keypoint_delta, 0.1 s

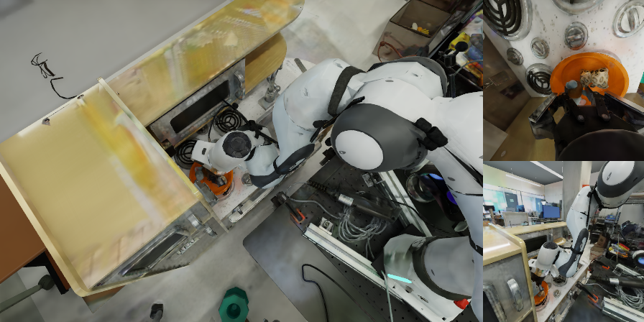R -124 914 271, -32 94 8, 44 22 -87, 46. Camera 973, 0 95 33, 100 0 0

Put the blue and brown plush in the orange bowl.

R499507499486494511500502485
